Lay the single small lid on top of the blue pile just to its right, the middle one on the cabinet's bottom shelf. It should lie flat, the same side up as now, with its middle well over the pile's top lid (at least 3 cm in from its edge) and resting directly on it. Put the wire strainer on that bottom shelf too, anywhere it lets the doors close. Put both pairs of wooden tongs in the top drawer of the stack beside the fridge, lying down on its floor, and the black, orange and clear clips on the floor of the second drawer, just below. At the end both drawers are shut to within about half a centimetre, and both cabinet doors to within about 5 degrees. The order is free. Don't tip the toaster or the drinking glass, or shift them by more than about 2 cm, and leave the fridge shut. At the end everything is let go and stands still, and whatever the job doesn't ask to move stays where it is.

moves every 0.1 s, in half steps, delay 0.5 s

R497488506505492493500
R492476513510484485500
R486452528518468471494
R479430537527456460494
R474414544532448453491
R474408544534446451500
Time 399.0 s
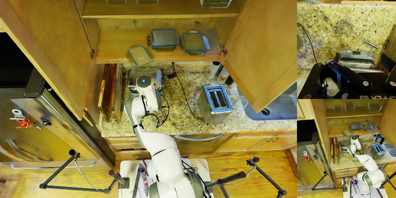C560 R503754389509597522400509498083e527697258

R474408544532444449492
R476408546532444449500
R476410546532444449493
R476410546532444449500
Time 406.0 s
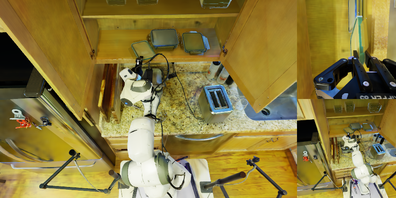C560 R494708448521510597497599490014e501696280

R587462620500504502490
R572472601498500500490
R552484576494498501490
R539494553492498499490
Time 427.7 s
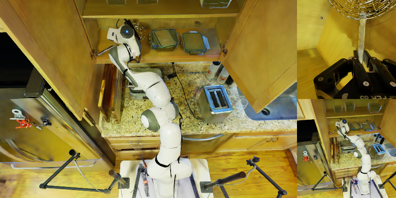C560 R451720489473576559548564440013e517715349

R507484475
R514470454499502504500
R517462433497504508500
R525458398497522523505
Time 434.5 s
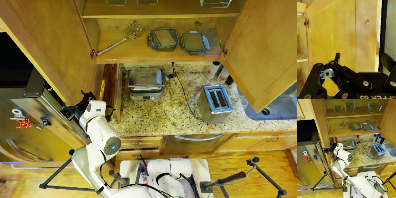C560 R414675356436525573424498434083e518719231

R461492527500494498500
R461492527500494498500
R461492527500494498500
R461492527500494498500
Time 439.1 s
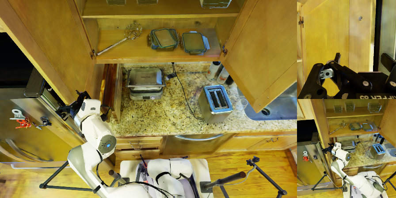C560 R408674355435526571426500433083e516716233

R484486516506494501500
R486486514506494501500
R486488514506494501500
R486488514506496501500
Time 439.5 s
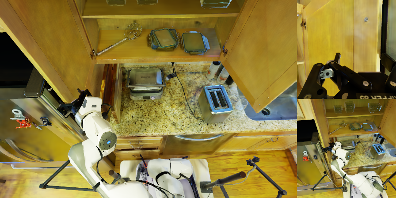C560 R409675358436527572425499433083e516716234

R486488514506494501500
R487490512504496501500
R491492509
R495494505
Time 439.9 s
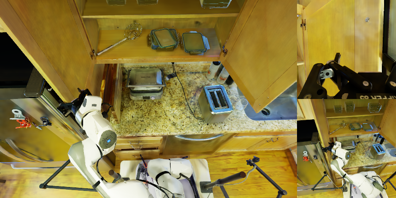C560 R409676359436528571425498433084e516715235

hold
hold
R501500496
R501500494
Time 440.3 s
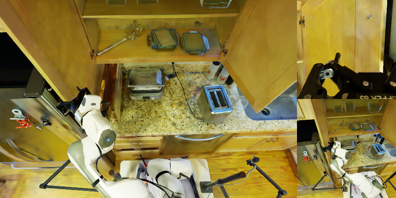C560 R407675360435526571426500433084e515714236

R501500494
R516500496
R530500498
R546500500500502500500
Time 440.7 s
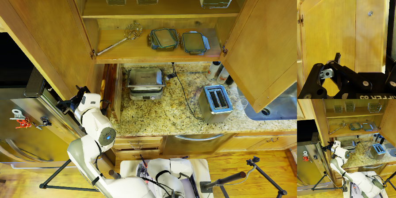C560 R407674361434525571427500432084e516712237

R559504502
R571506503500506500500
R577510504500508498500
R585514505498508498500
R590516506498510498500
R598520507497510496500
R606522506496510497500
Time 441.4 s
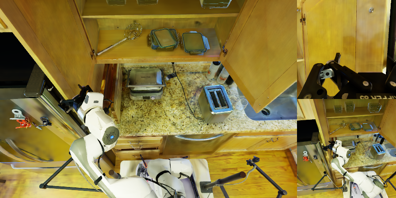C560 R411673362434525571427500432084e518712237

R616524507495510495500
R624524508495512495500
R635524512495514495500
R643526515495514495500
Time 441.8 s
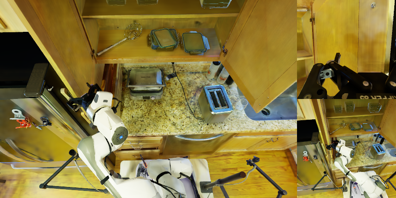C560 R421671364436523574424499435084e521714234

R648526523495514495500
R649526529495514495500
R646526535495514495500
R641528542493514495500
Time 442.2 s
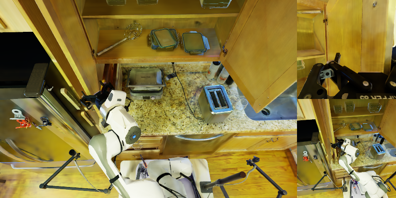C560 R436671367440522577421499439084e524717231

R636528550493514495500
R633526557493514495500
R628524570493516495500
R626520582493520495500
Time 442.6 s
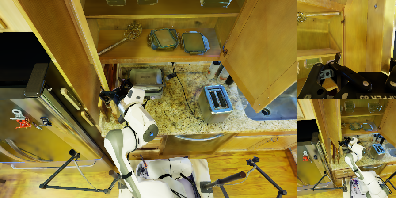C560 R457671373446522582416499445083e527719229

R620518595495522495500
R615514604495524495500
R608508613497526494500
R601504620497526496500
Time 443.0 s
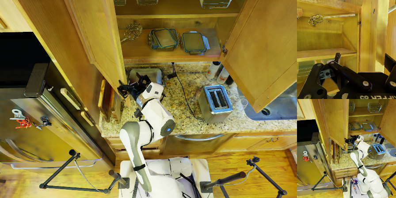C560 R478672382452522585413498452083e530718230

R594500629497526496500
R586498634496526497500
R577498641496524497500
R570496646497524496500
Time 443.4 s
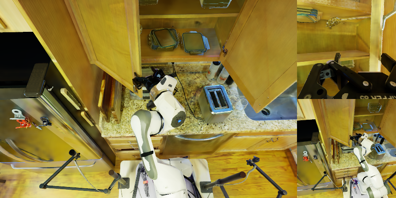C560 R496674395462524589408498461083e529713235

R558494648498524498500
R548492647498524498500
R534492637498522500500
R523488628498522502500
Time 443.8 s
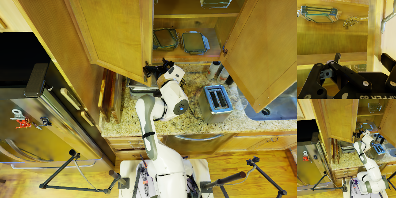C560 R510675412474524594404499474083e525704246

R515488609499518504500
R506486594499516504500
R502486576499514504500
R501486564501512504500
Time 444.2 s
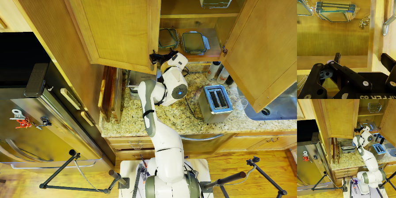C560 R520676432486525596401501485083e523696262

R497486541501508504500
R495488523501504504500
R493488509
R492490503
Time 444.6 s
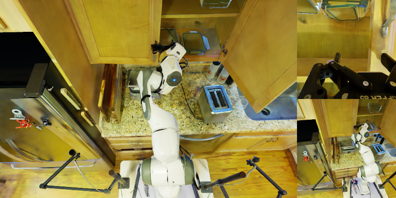C560 R523676448495526596400502494083e519692277

R492492501
R492494501
R494498501
hold
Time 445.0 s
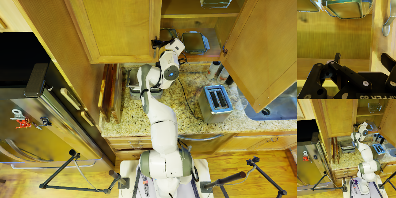C560 R524676454498525597400501497083e518691284

hold
R504502481
R509500462
R526500426498502500500
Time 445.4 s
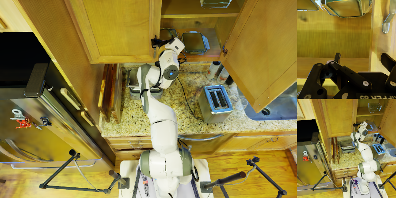C560 R523675455498525597400501498083e518691284

R542504391496504501500
R573510369492506501500
R600512358488508502500
R624514356486510502500
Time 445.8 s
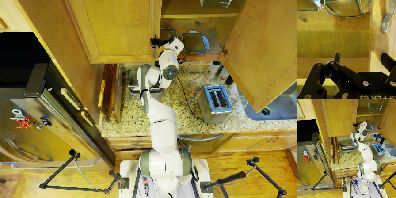C560 R523674454498525597400500498083e518691283

R635516361484512502500
R636518367484510502500
R636520373486512500500
R637520375486512498500
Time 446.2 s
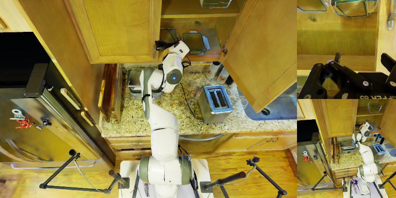C560 R532672445503525597400500503083e517692276

R637522375487512496500
R632526369489510495500
R628528368491508495500
R623530365491506493500
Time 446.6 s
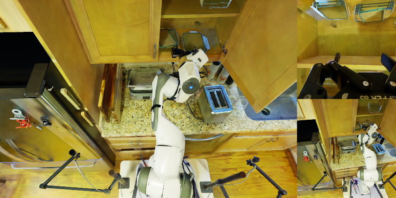C560 R553670426511531594401498512083e516696264

R619532363493506493500
R617532365493506493500
R615534368495506493500
R616534370495504493500
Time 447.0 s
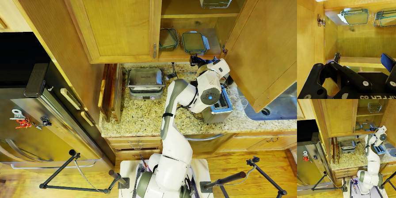C560 R576670409520535591402499522083e515699257

R616534372493504495500
R616534374493504495500
R617530375493502495500
R618524383495502495500
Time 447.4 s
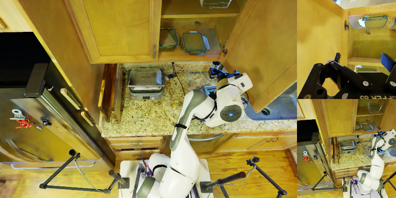C560 R597670389529536589405502530083e514703251

R618522389497500494500
R620518415502492498500
R623516441506482499500
R625510483515470504500
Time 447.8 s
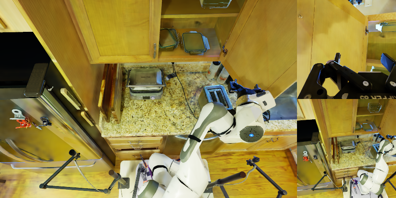C560 R618673369536537586407505537083e515705246

R625504518523460505500
R588500555521462505500
R549498578517468504500
R503496596510476501500
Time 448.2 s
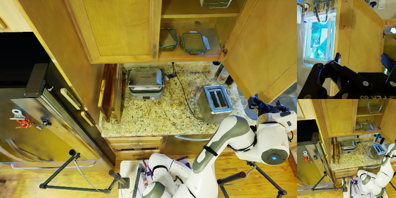C560 R637674350542535584410507543083e519706244

R478496604506482499500
R470500605504488499500
R468504607504492499500
R479508584504494499500
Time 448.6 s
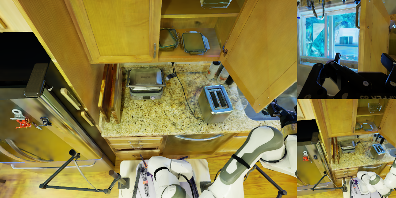C560 R655676348532529590406501533083e536706242

R488514558504494503500
R494516533506494503500
R497512521507494505500
R496510517509494505500
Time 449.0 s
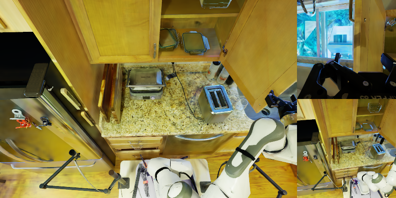C560 R653674360526527593404501527083e542705245

R496512517509494505500
R496512517506494503500
R498510512504496501500
R497506506
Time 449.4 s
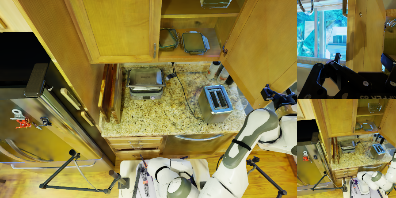C560 R651674367526528592404502527083e542703249

hold
R496498497
R497498496
hold
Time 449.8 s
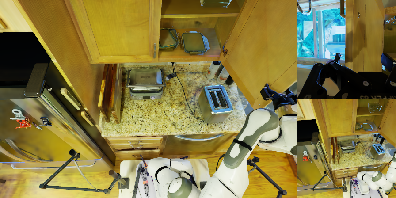C560 R651675369524527593403498526083e543703249

hold
hold
hold
R486500498
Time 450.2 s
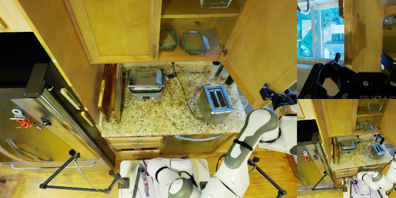C560 R651675369524526594403499525083e543703248

R471500494
R456500490
R445500483
R433500481
R425500482
R415502483
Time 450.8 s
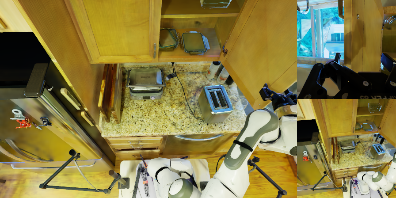C560 R650675369523525594403499524083e543704247

R409504484498506502500
R399506485496508503500
R391508484497510504500
R377510488497512504500
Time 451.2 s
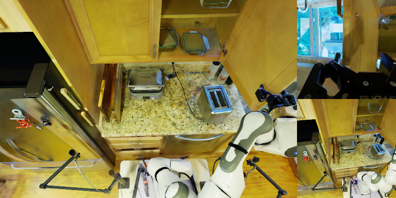C560 R644675367523525594403501523084e539705245

R370512491497512504500
R358516497496514503500
R353518501494514503500
R350518510494516503500
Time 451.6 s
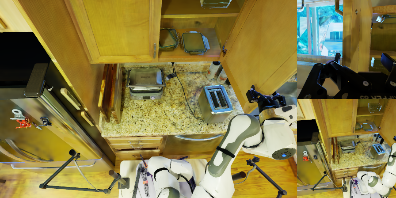C560 R632673366523524594403501524084e531708240

R351520518496516503500
R358520527497518504500
R363520534497518504500
R371520543497518504500
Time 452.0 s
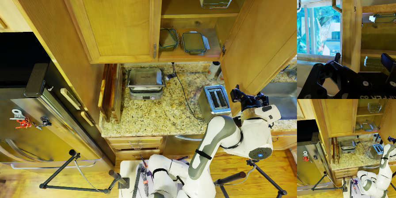C560 R610672366526523594404500527084e516714236

R375520549497520504500
R383520558497518504500
R388518565497518504500
R393518577497512504500
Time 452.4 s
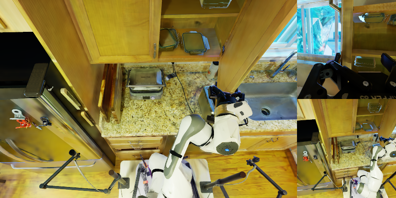C560 R588672370529524593404501530083e505719235

R396516584499508506500
R402512594499500506500
R405508602499492508500
R410504615499488508500
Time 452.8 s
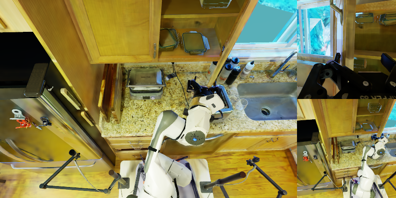C560 R564673380533524591406502534083e494723237

R412500629497484508500
R414500641497480508500
R415500651497478508500
R424500659497478510500
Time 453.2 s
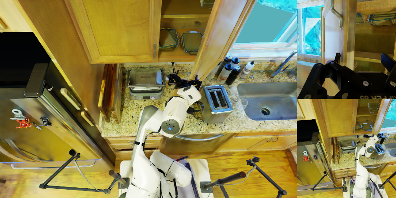C560 R547674389533524591406503533083e490723240

R429500667497478510500
R440500669495478511500
R448500670495478511500
R461498663495478511500
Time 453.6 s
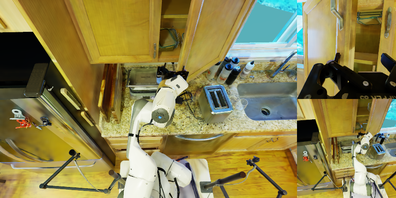C560 R531674406524523594403504523083e493715246

R470498655497480506500
R480498638497482504500
R486498623498484502500
R492496604498486502500
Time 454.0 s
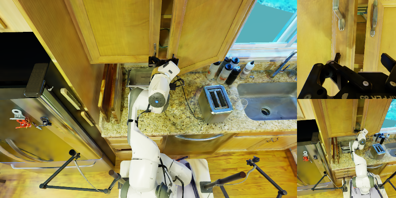C560 R521675425513524596401503513083e500704258

R496496591498488500500
R499498569498492500500
R502498548
R504500534
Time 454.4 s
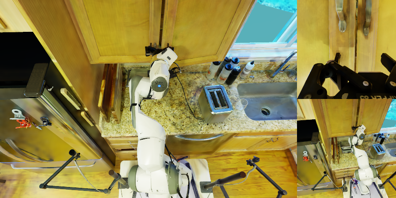C560 R516675443503525597400500503083e508695272

R505500524
R507502519
R507504519
R508506517
